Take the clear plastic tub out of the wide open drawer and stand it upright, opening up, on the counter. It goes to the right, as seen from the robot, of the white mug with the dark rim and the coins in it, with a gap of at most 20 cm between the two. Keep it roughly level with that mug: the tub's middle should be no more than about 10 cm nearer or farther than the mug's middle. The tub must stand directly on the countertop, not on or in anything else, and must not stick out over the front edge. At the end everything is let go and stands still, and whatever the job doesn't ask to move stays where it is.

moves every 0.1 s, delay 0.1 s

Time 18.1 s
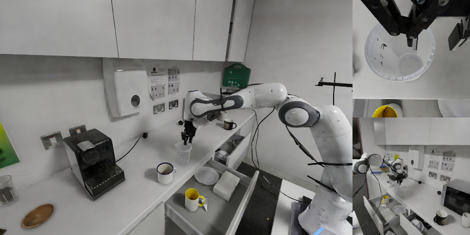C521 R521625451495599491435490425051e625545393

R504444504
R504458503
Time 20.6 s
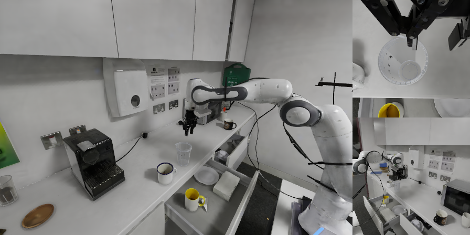C521 R523610452495599491435490425051e626544393

hold
hold
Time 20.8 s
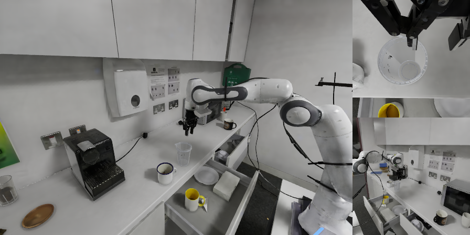C521 R523610452495599491435490425051e627544393

hold
hold
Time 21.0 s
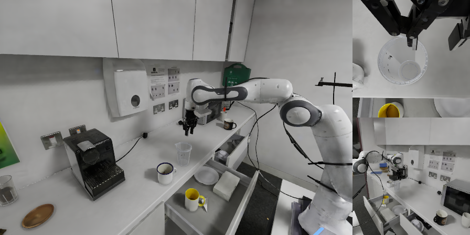C521 R523610452495599491435490425051e627544392

done
